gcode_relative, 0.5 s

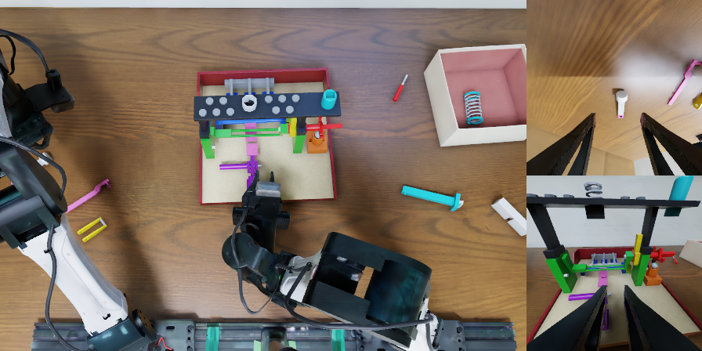R 290 21 104, 99 -8 -11, -8 -100 1, 24. L 387 479 93, -5 10 -99, -76 -65 -3, 58. Camera 24 27 900, 32 0 -95, 0 -100 0

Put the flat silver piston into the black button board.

T2 G91 G1 X-2.2 Y3.2 Z-14.9 A0.2 B0.1 C0.0 S58.7
